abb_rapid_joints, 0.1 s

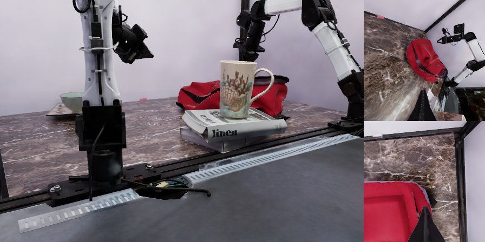R joints 5 126 123 -65 3 6, 514 -392 147, 36 -3 -93, -8 -100 0, 0. L joints -22 92 67 -8 43 -30, 368 129 219, 31 -86 -41, -43 -51 75, 0. Camera -552 563 269, 83 -49 -25, -51 -86 -1
T_ROB_R: MoveAbsJ [4.9,126.0,122.7,-65.0,2.8,5.7], vmax, fine, tool0;
T_ROB_R: g_MoveTo 0.0;
T_ROB_L: MoveAbsJ [-21.7,92.4,66.9,-8.1,42.8,-30.1], vmax, fine, tool0;
T_ROB_L: g_MoveTo 0.0;

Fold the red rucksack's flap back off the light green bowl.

T_ROB_R: MoveAbsJ [2.5,128.5,121.1,-58.6,2.4,5.6], vmax, fine, tool0;
